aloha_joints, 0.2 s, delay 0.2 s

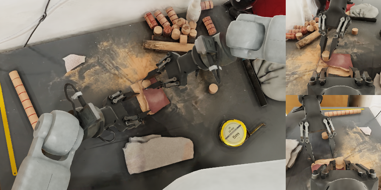R joints 13 48 -95 82 51 15 -33, 388 -11 35, -12 76 -64, 99 16 1, 22. L joints 74 -69 -12 -104 17 25 48, 341 6 22, 33 -69 -65, -90 -44 1, 55. Camera 111 31 1076, 23 -3 -97, -12 -99 0
[1.285, -1.201, -0.209, -1.822, 0.292, 0.428, 0.833, 0.62, 0.223, 0.839, -1.662, 1.429, 0.889, 0.261, -0.582, 0.25]

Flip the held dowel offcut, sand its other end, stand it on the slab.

[1.448, -1.164, -0.386, -2.013, 0.255, 0.564, 0.829, 0.53, 0.218, 0.651, -1.730, 1.839, 0.785, 0.111, -0.284, 0.11]
